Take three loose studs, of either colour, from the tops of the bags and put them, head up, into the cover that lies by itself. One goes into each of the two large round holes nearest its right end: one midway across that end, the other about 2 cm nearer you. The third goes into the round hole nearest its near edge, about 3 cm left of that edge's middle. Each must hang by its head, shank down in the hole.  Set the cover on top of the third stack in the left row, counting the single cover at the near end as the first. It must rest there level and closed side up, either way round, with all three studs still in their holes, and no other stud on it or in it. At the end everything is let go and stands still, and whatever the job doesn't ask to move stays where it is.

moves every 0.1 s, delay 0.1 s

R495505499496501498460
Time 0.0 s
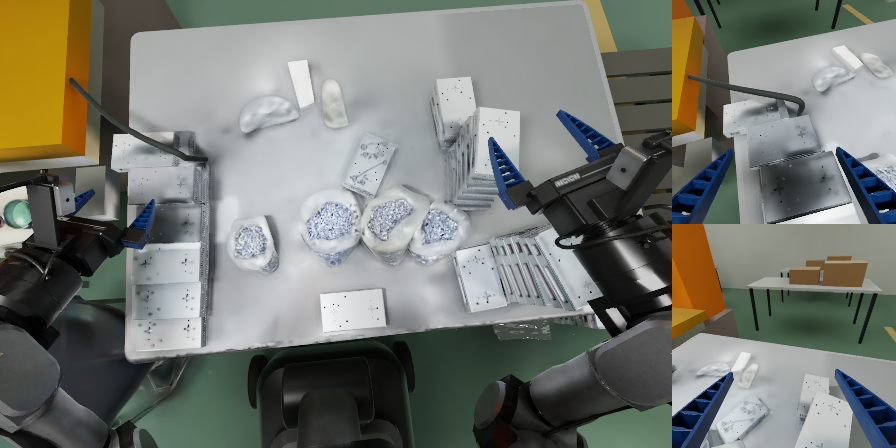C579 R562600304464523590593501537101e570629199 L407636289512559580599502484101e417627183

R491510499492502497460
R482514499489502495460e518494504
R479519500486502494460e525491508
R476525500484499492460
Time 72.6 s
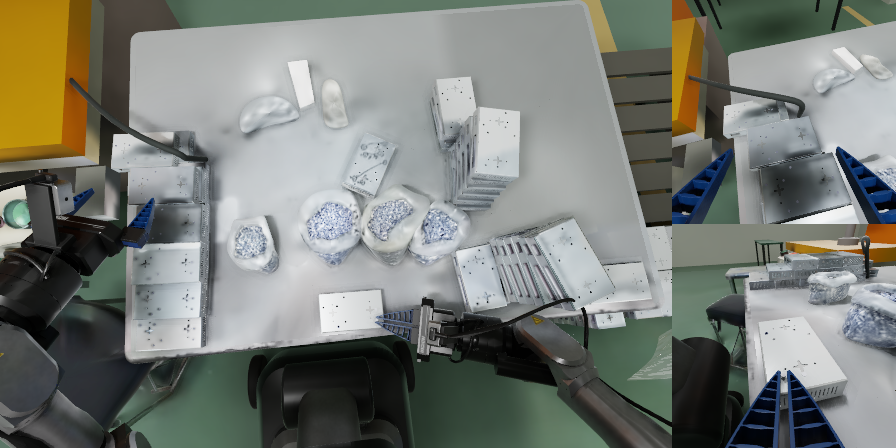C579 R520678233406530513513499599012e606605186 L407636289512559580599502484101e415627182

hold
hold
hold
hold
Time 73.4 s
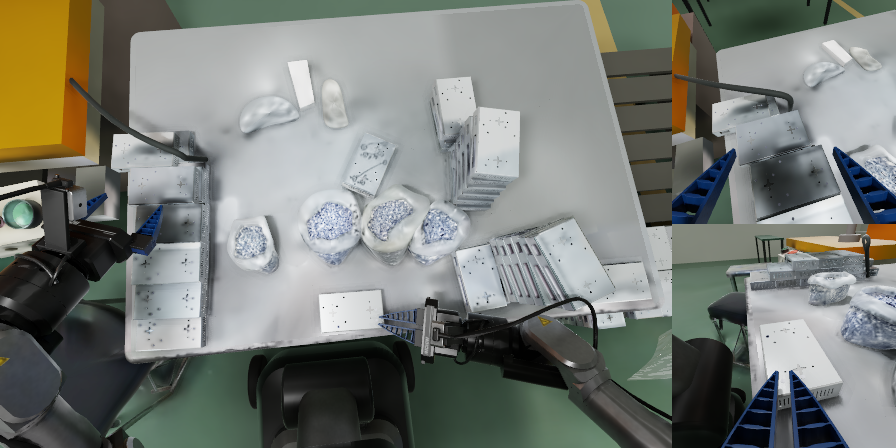C579 R522672233406533512512501599010e610598186 L415637286519561577597501475095e413626179

R519478500500499497500 L530508483496511502500
R519479500500499496500 L532505484497511501500
R520480500500499495500 L532505482497512501500e484489489
R520479500500500494500 L533504482497512502500e478485489
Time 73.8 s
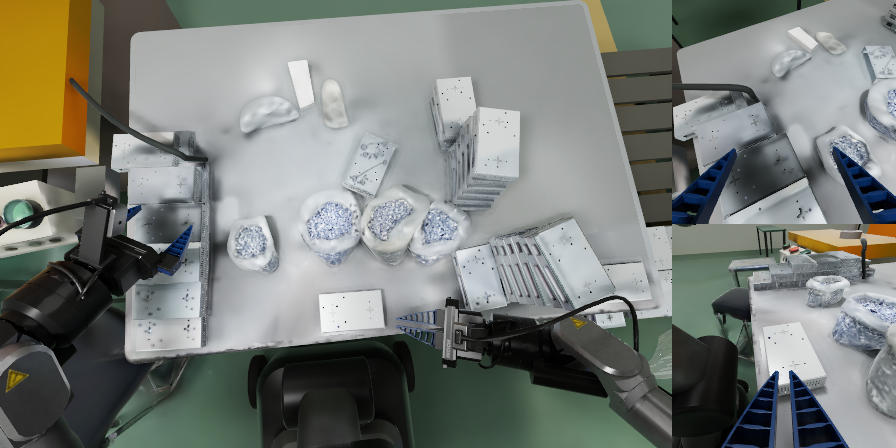C579 R531664233408539511511500599010e616587186 L428639279530565570591501460094e408623175

R512487499499500497500 L519504488498507502500
R509489498499500497500e504484497 L521502489499508501500
R512487499499501495500 L528502486498510501500e484488496
R514485499500501494500 L534503482498512501500e480485497
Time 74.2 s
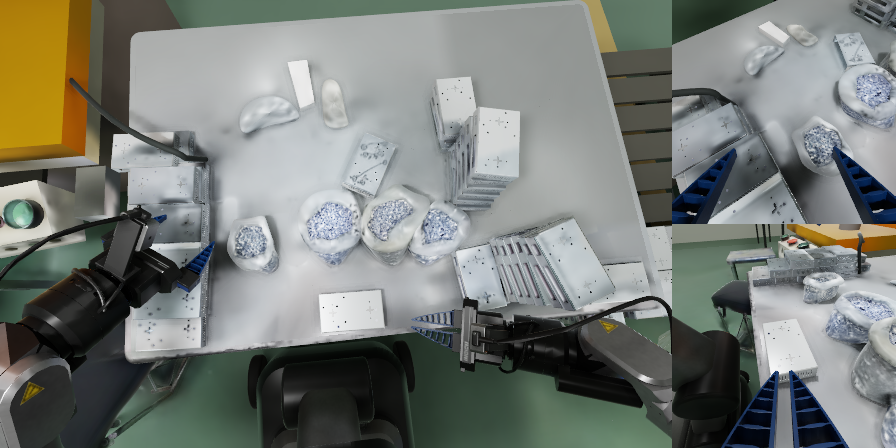C579 R537659233411545511513500599010e619578186 L438641274537567564586501449094e403619172

R508491498500500497500 L520503488499508501500
R506496497499500498500 L520503488498508501500
R508497498 L527503486498510502500e489491505
R509496499500500498500 L534503484498512502500e487489507
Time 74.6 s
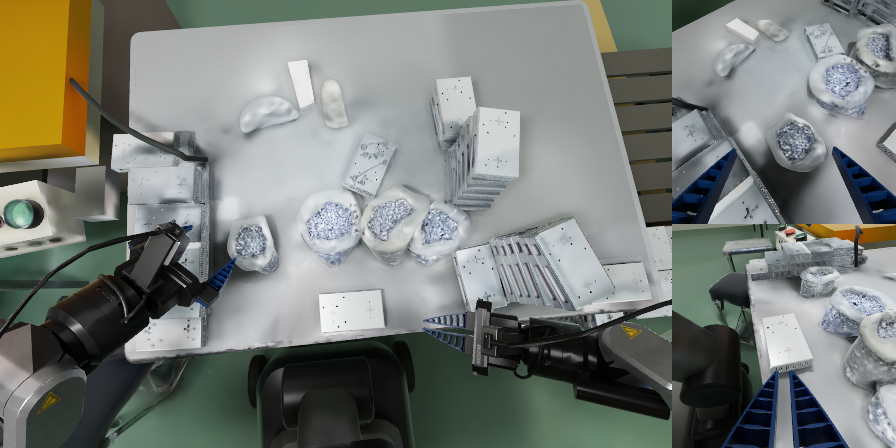C579 R540657233413549512514500599010e620571186 L448642268544570556578501438094e398615173

R506498499 L521503489499508501500
R501498499 L521503490499508501500
R499498499 L528506486499511502500
R498498500 L533507484499513502500e493494514
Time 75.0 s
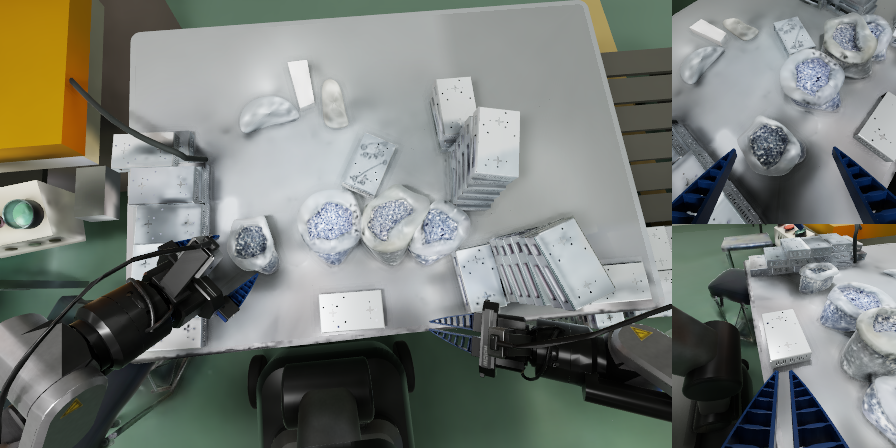C579 R543656233414550512514500599010e620569186 L458644263550572548569501428094e395613176

R498498500 L520504490499507501500e490490510
R498498500 L519505490499507502500
L527508487499510502500
L533509484498513502500
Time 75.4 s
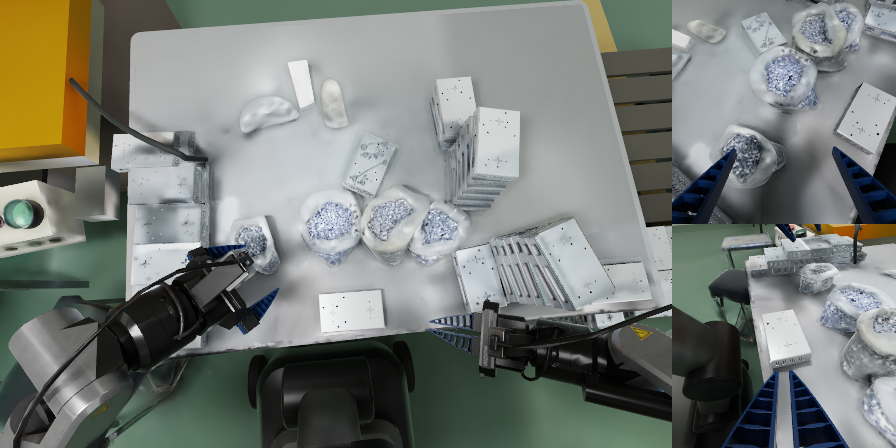C579 R542656232414550512514500599010e620569186 L468648257554574540559500420094e394612181

L521505491499508502500e496495518
L519507492499507502500e496494519
L524512488499510504500
L531513485498512503500
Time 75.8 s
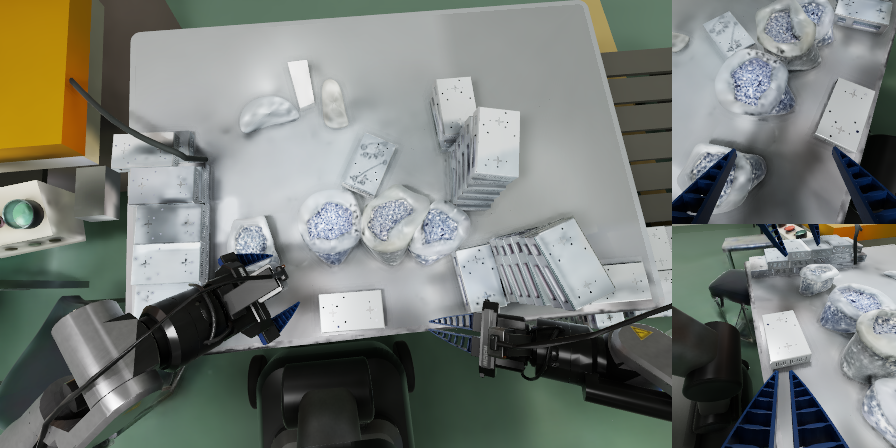C579 R542656233414550512514500599010e620569186 L478651252556577531548500412094e395612188

L520507491499508501500
L519509492500507502500e502497519
L525513489499510504500e506498526
L530515486499512504500
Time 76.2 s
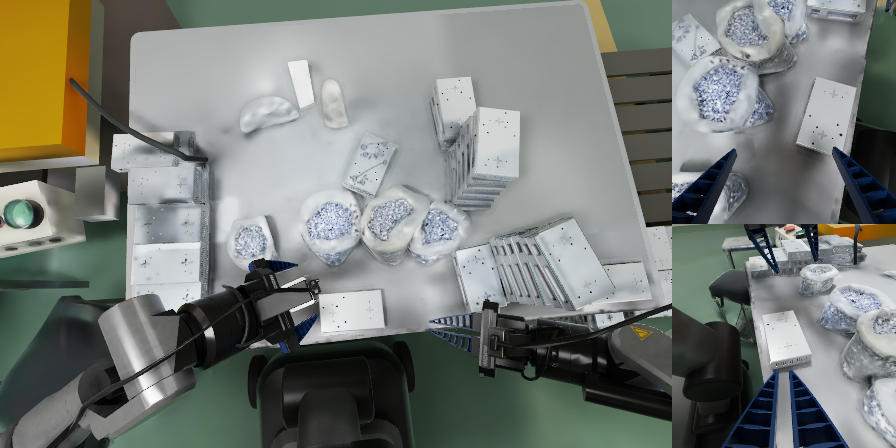C579 R542656233414550512514500599010e620569186 L488656247556580522536500407094e398614195

L519508492500507502500
L518510491499507503500e507498520
L523515489499510504500e512498527
L528515488500511504500
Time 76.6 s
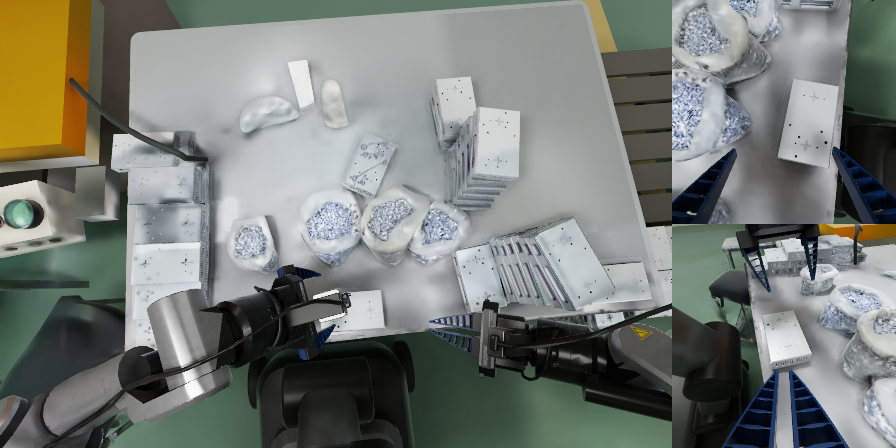C579 R542656233414550512514500599010e620569186 L497661243555582514525500403094e403615203

L518509493500507502500
L514509494500506502500
L513511494500505503500e508495518
L514510493499505502500e507493520
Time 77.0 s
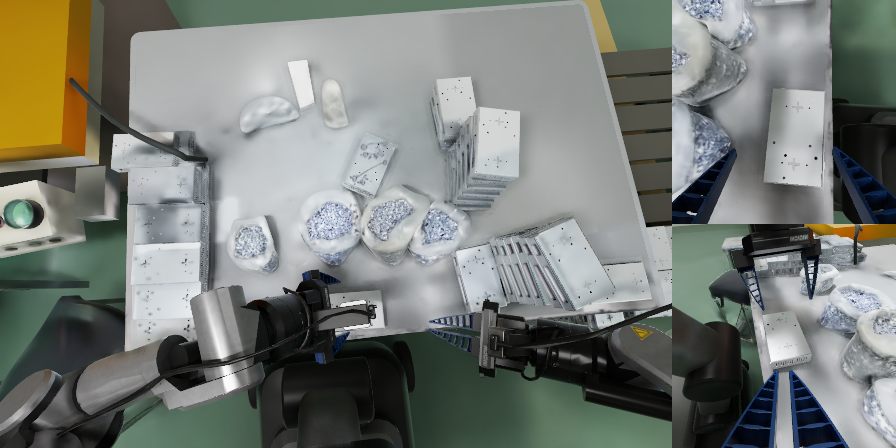C579 R542656233414550512514500599010e620569186 L504665239553584508516500401094e409616210

L510508496500505502500
L509506496500504501500
L507505497500503501500
L504506499e503494511
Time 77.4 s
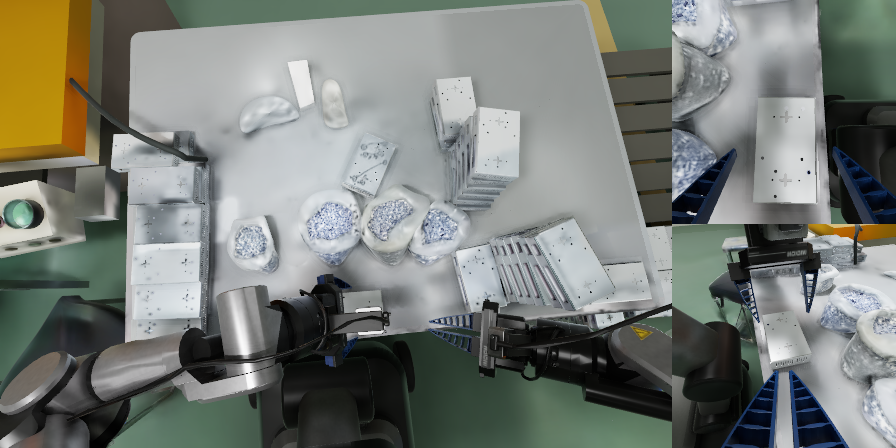C579 R542656233414550512514500599010e620569186 L508668238552585505510499401094e411615215

L503505499501502502500e501493512
L501505500
L503505499
L503505499500501501500
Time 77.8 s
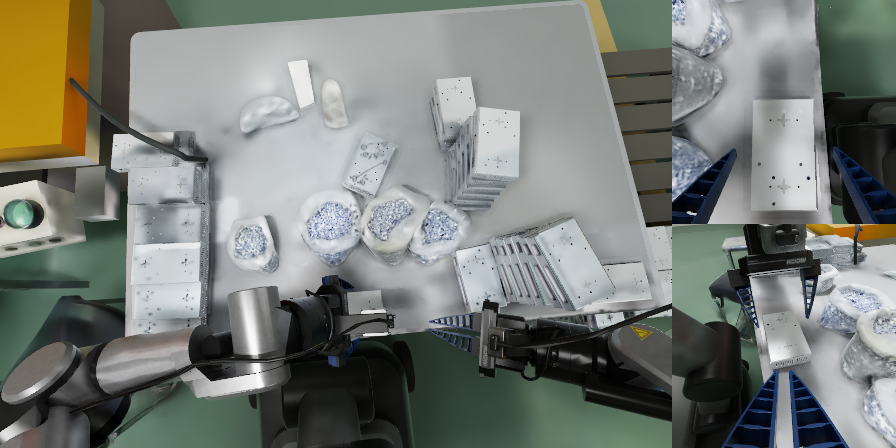C579 R542656233414550512514500599010e620569186 L509670237551586505508501400094e413613218

L503504499e502495508
L501502500e500495507
hold
hold
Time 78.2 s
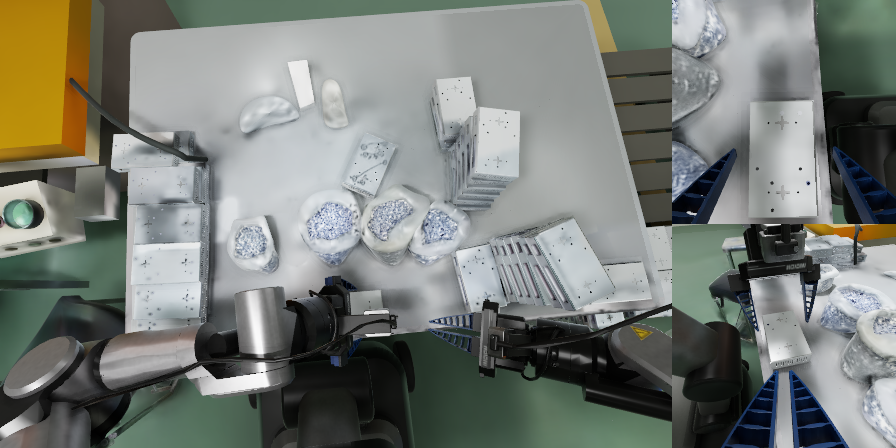C579 R542656233414550512514500599010e620569186 L510671237550586504508500400094e413613219

hold
L500511501
L501521502
L501523500
L501521499
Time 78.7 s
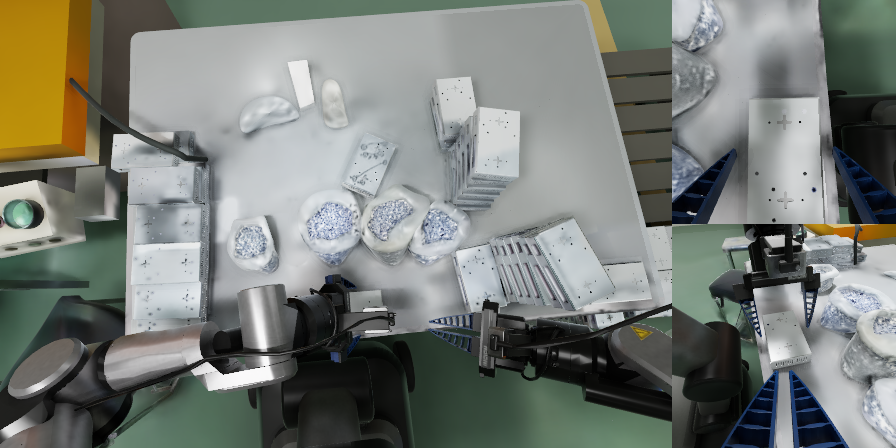C579 R542656233414550512514500599010e620569186 L510677238550586504508500400094e414614218

L500516499
L500512499
L501506500500500500470
L501502499500500500470
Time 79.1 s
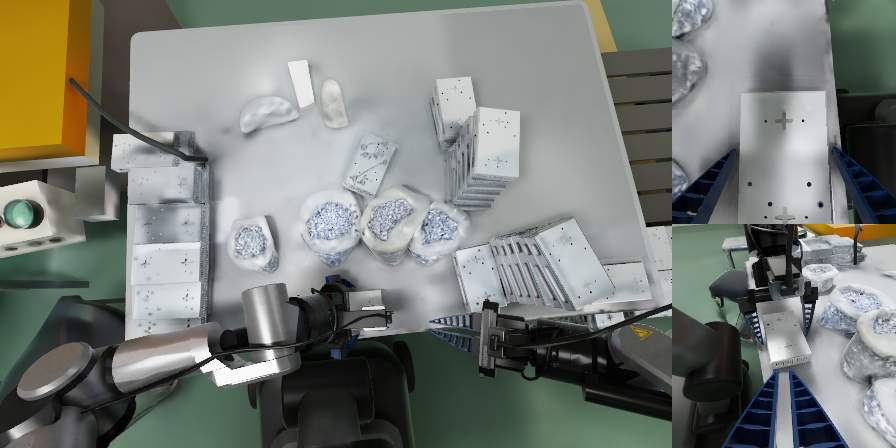C579 R542656233414550512514500599010e620569186 L510683238550587504508500400082e414615216

L501500500500500500483
L501500500500500500486
L501500499500500500486
L500500499500500500485
L497492500500501500490
L494483501500502500490
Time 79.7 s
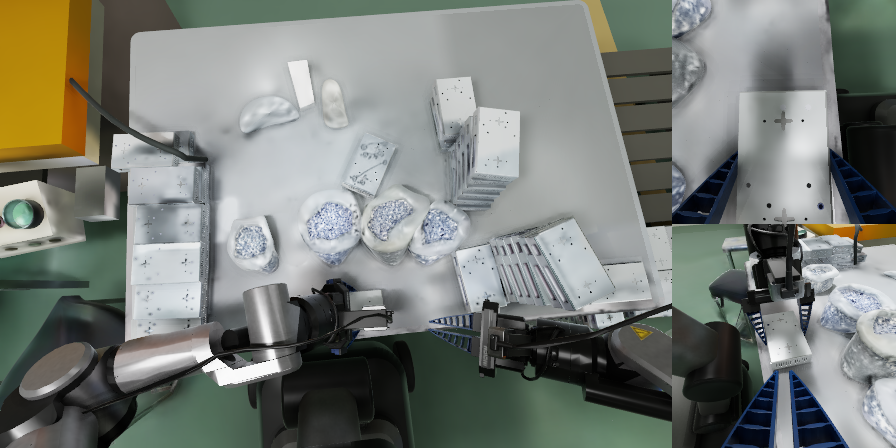C579 R542656233414550512514500599010e620569186 L509682237550587503507500400080e413614217

L483474507500505499490
L472471510501508499490
L467476514501508500490
L469481512501508500490
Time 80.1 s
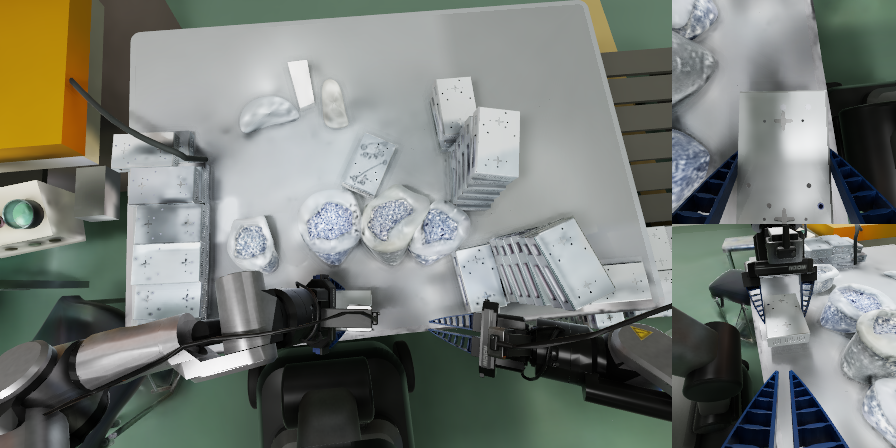C579 R542656233414550512514500599010e620569186 L500672239550587498497499400080e406607218

L472485511501507500490e481483498
L471486510501506500490e482485495
L469487510500505500490
L469489510500504500490
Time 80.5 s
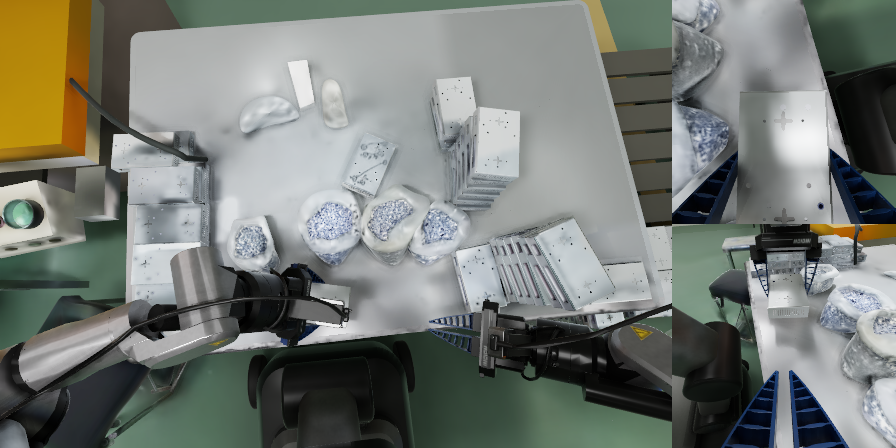C579 R542656233414550512514500599010e620569186 L487667243550586493487500401080e397599218

L469490511
L467490511500501500490
L469491510500501500490
L469491510
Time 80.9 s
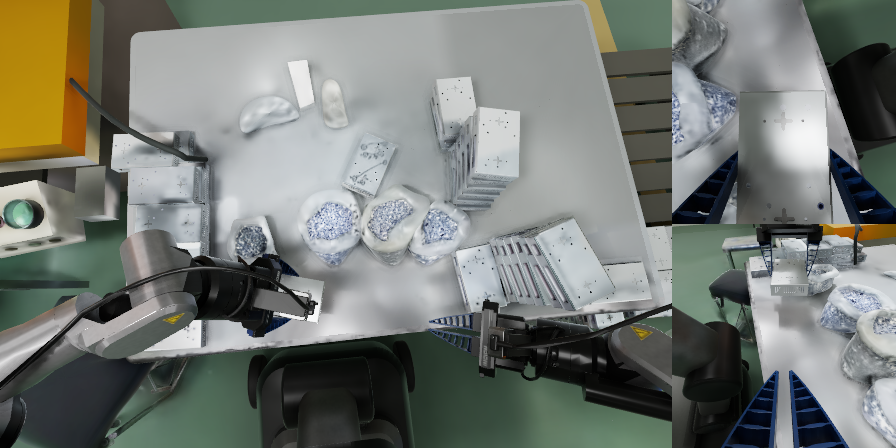C579 R542656233414550512514500599010e620569186 L475663247550586491483500401080e390592214

L467491510
L468492510
L469493509500497501490
L467492509500496500490
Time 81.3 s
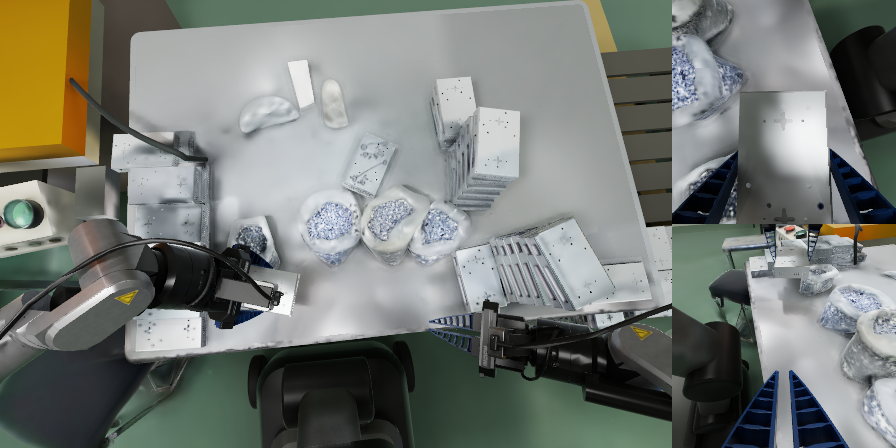C579 R542656233414550512514500599010e620569186 L462660250549587492484500401080e385587210

L468493509500497500490e490491486
L467493510500496500490e492492487
L467493509500495500490
L468494509500495501490
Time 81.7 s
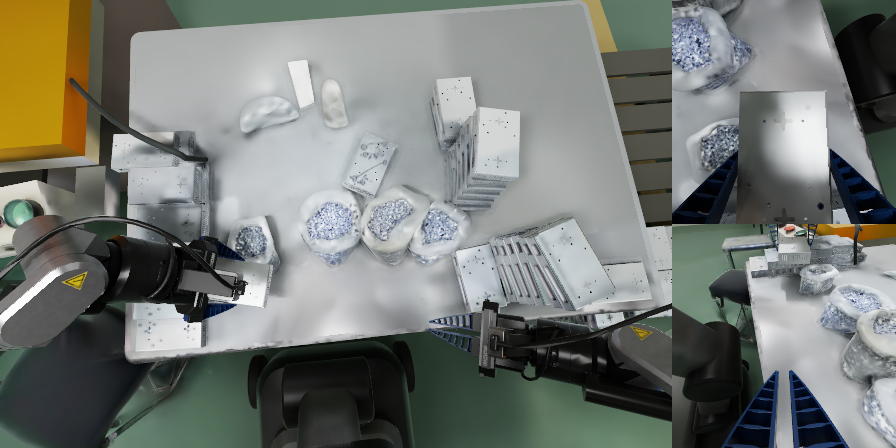C579 R542656233414550512514500599010e620569186 L448657254550586494489500401080e381582205

L468494509500495500490
L466494510500495500490
L467495509500495500490
L469496508500495500490
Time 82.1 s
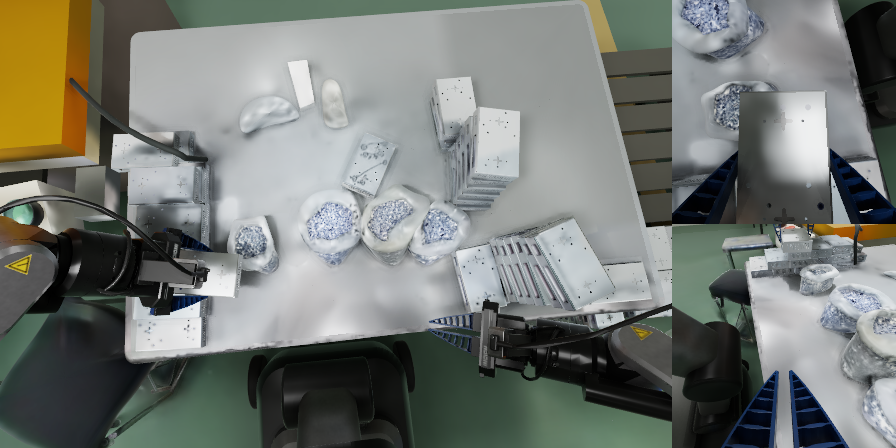C579 R542656233414550512514500599010e620569186 L436655258550586497495500400080e379578202

L467498508500495500490
L469499509500495500490
L483499505
L487501504
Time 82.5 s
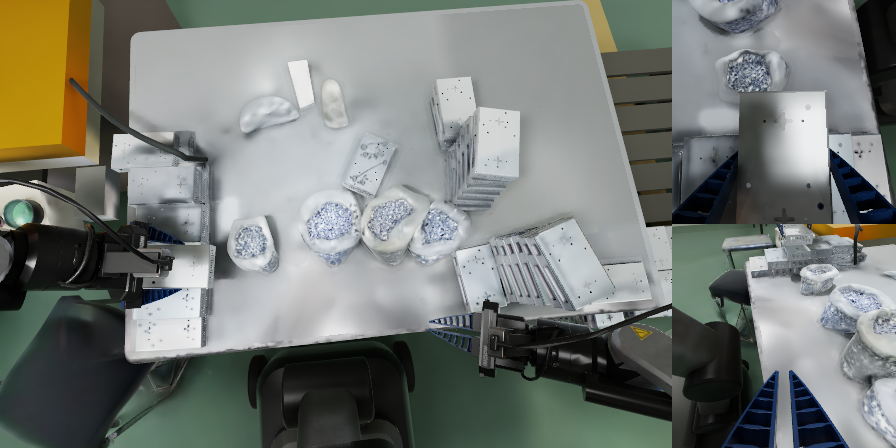C579 R542656233414550512514500599010e620569186 L425655261550587500501500400080e378577200

L486503504500498500490
L485504505
L489503504
L492502503500499499490
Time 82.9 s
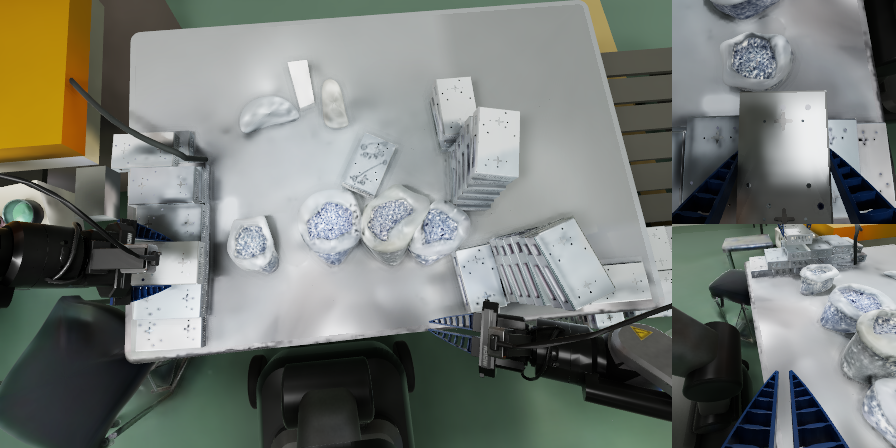C579 R542656233414550512514500599010e620569186 L419656262550587501503499400080e378577200

L496503502e499496501
L497504502e499496501
L497504502501499501490
L498503503
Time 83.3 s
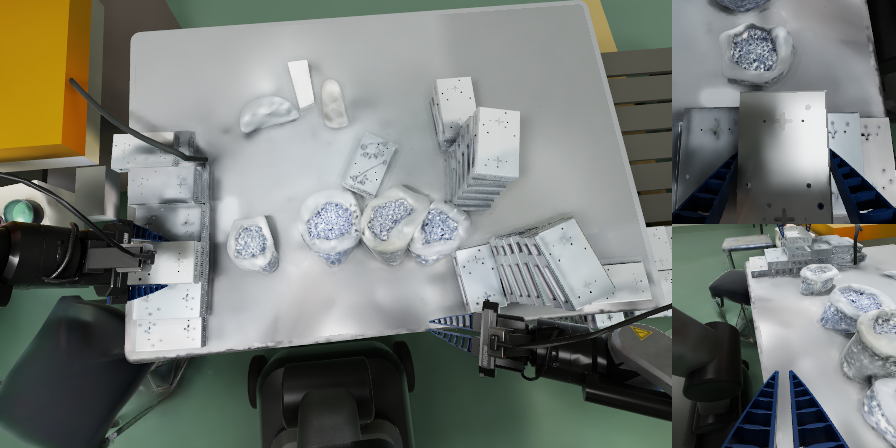C579 R542656233414550512514500599010e620569186 L417658263550587502504500400080e378577200

L498504500
L498505500
L498504501
L499502501
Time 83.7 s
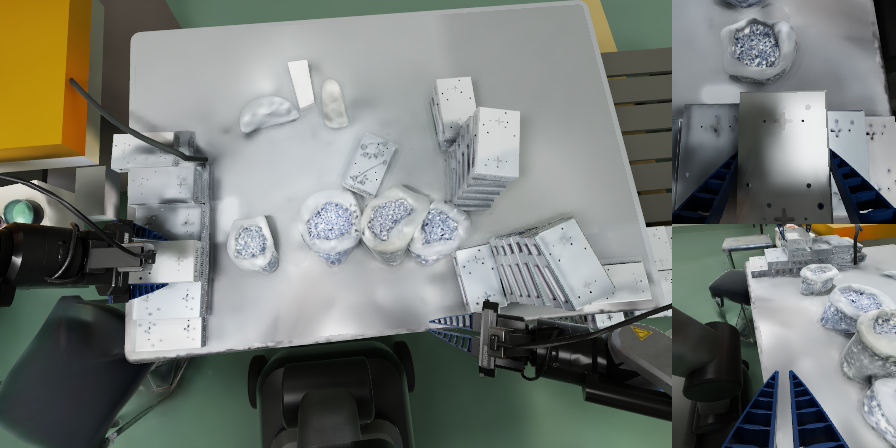C579 R542656233414550512514500599010e620569186 L417660263550587502504500400080e378577200

hold
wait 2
L499501500
L498503500
L498504500
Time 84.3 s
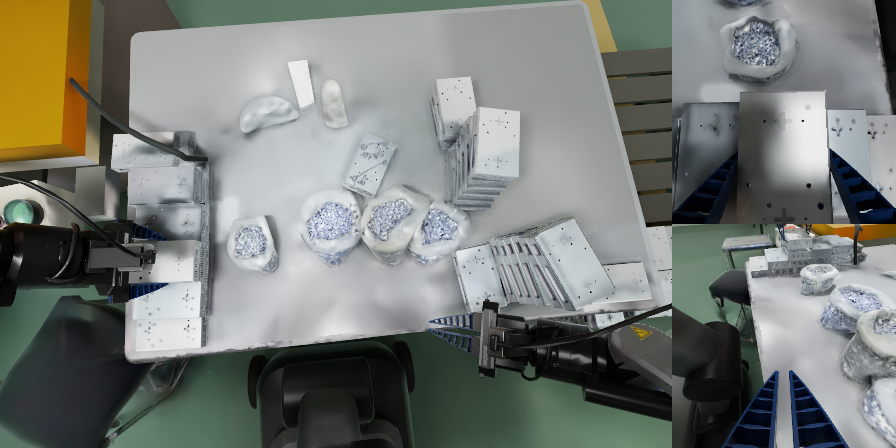C579 R542656233414550512514500599010e620569186 L416660263550587502504500400080e378578200

L499504500
L499503500
L499502500
L499502500
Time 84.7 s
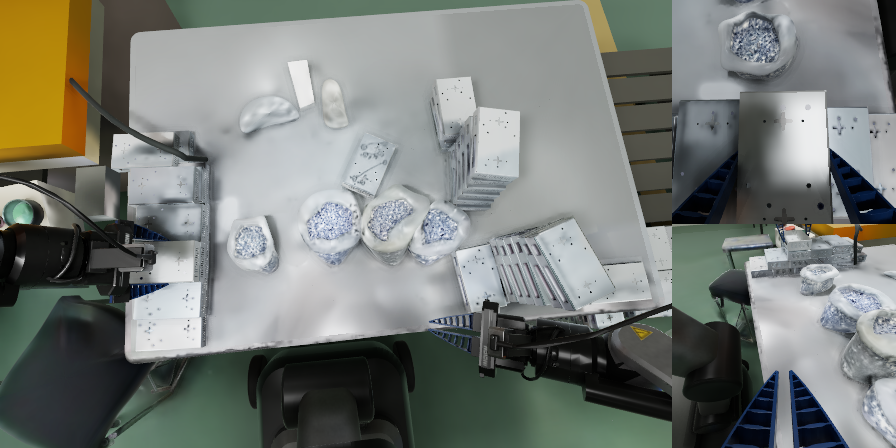C579 R542656233414550512514500599010e620569186 L416661263550587502504500400080e379578201

L500502500
L500502500
L500502500
L500502500
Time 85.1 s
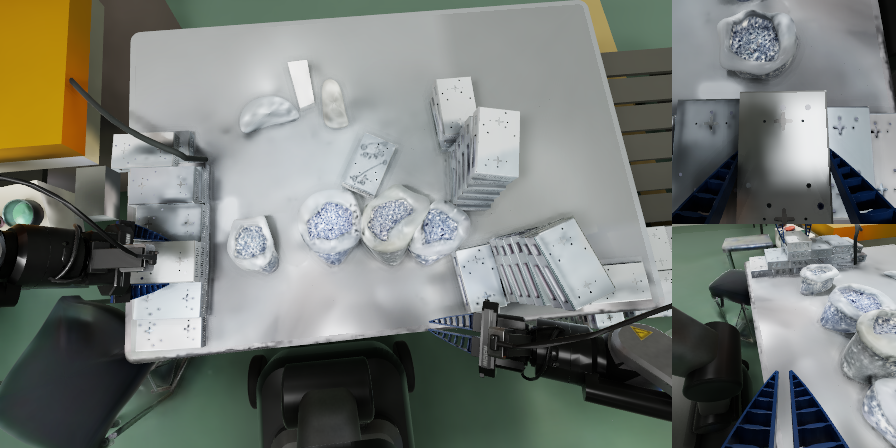C579 R542656233414550512514500599010e620569186 L416662263550587502504500400080e379579201

L499502500
L499502500
L500500500
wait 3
L500500500500500500516
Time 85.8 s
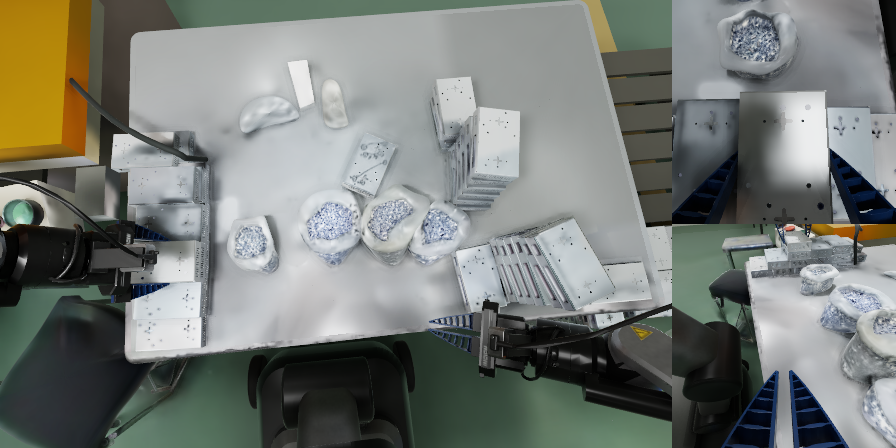C579 R542656233414550512514500599010e620569186 L416662263550587502504500400080e379579201

L500500500500500500516
L500500500500500500513
hold
hold
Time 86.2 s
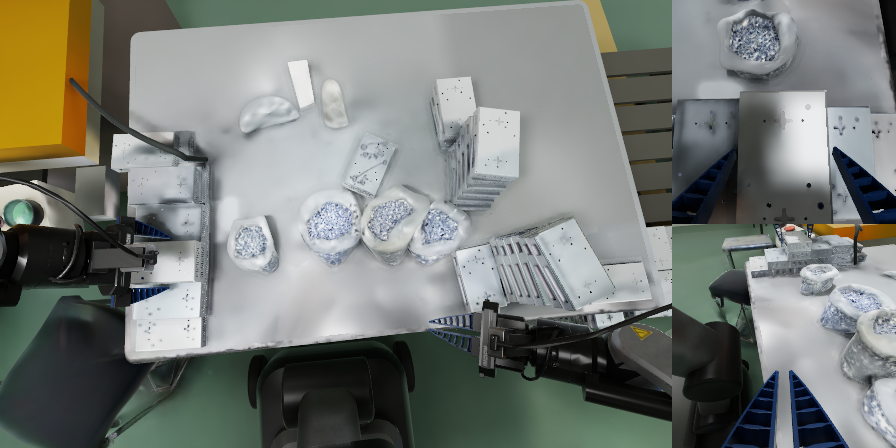C579 R542656233414550512514500599010e620569186 L416662263550587502504500400095e379578200

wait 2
L499488500
L497476500
L492465501
L488462501
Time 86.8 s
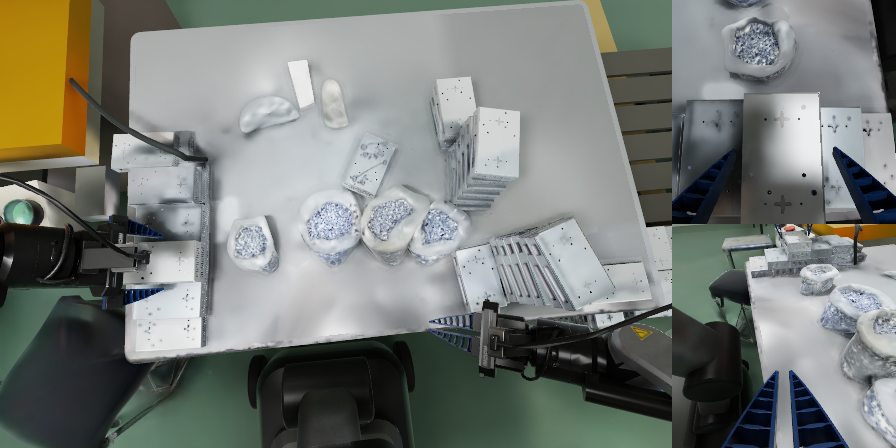C579 R542656233414550512514500599010e620569186 L415654262550587502504500400095e378574200

L486466501
L487472501
L492485501
L497495502
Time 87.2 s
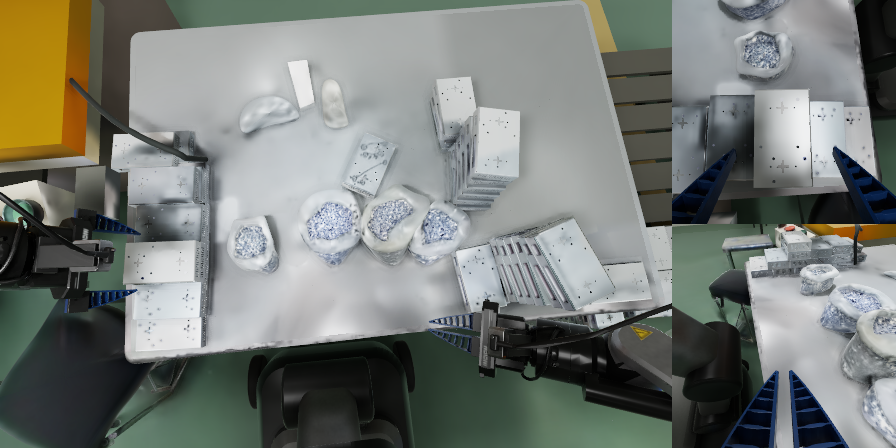C579 R542656233414550512514500599010e620569186 L410644262550587502505500400095e376569198

hold
hold
hold
hold
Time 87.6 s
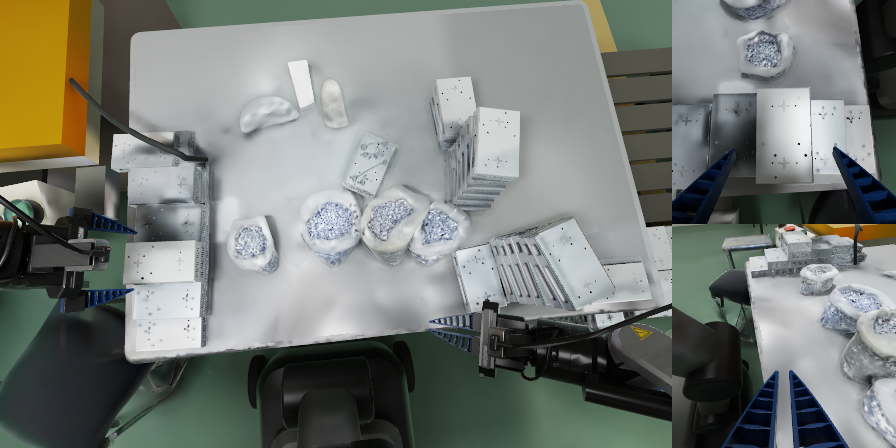C579 R542656233414550512514500599010e620569186 L410644262550587502504500400095e376568198

hold
hold
hold
hold
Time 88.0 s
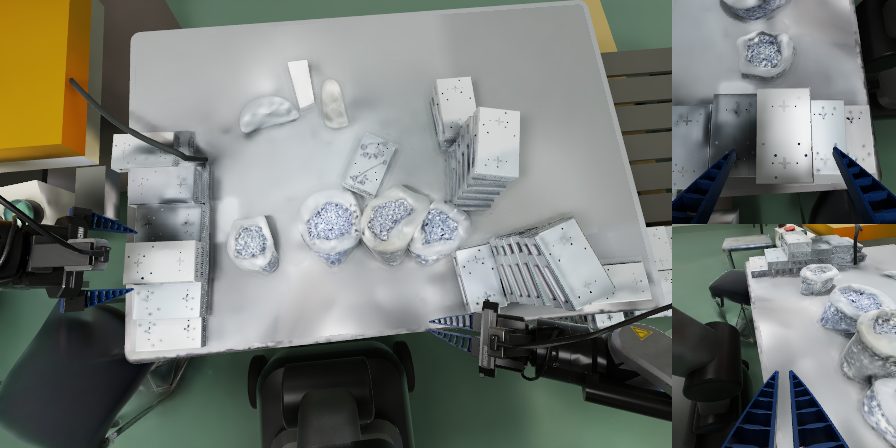C579 R542656233414550512514500599010e620569186 L410644262550587502504500400095e376568198

hold
hold
hold
hold
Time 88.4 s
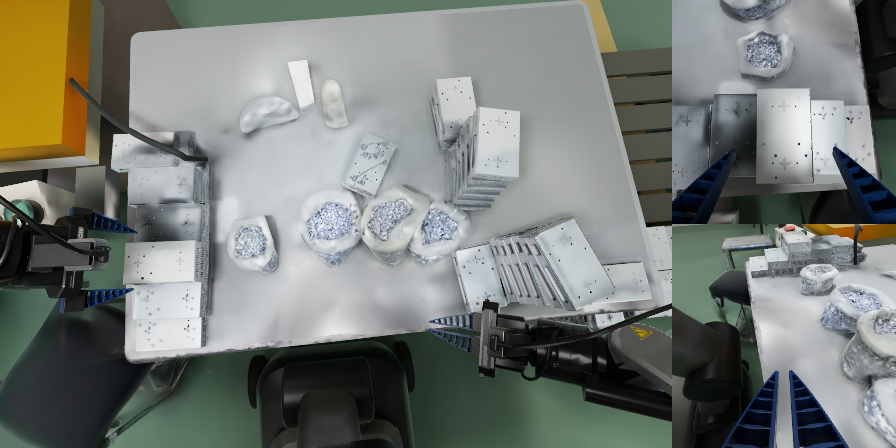C579 R542656233414550512514500599010e620569186 L410644262550587502504500400095e376568198

done
